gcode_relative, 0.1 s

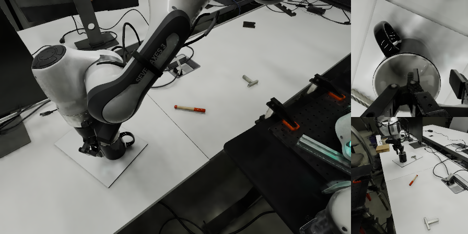R 429 550 88, 0 0 -100, -71 71 0, 46. Camera 23 504 633, 55 -31 -77, -52 -85 -3

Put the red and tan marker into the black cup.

G91 G1 X-0.1 Y-0.4 Z11.4 A0.0 B0.0 C0.0 S56.0
